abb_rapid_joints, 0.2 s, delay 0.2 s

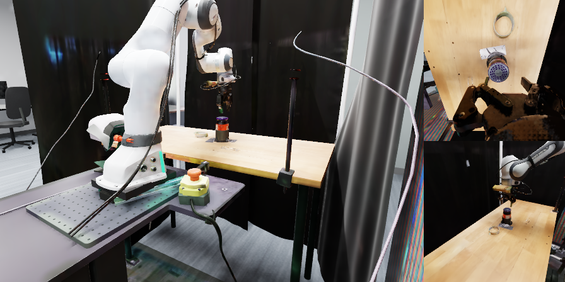R joints -6 34 19 -92 -14 125 102, 681 106 164, -1 -1 -100, 100 8 -1, 83. Camera -517 -625 339, 80 55 -24, 57 -82 0
MoveAbsJ [-6.5,34.3,18.7,-92.1,-13.6,124.5,101.9], vmax, fine, tool0;
g_MoveTo 83.3;

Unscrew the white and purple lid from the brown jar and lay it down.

MoveAbsJ [-7.2,32.1,19.1,-95.0,-11.9,125.7,100.6], vmax, fine, tool0;
g_MoveTo 83.2;
